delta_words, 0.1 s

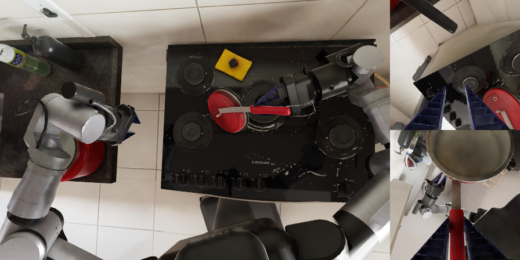R 80 690 108, -95 10 -30, 30 55 -78, 25. L -302 709 60, 3 100 3, 48 -4 87, 36. Camera 896, -15 99 7, 99 15 0

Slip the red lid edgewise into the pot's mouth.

R right 2 up 1 away 4 tipnear 2 cw 2 tipleft 1 close 25 L right 15 away 8 tipaway 1 ccw 2 tipright 1 open 1
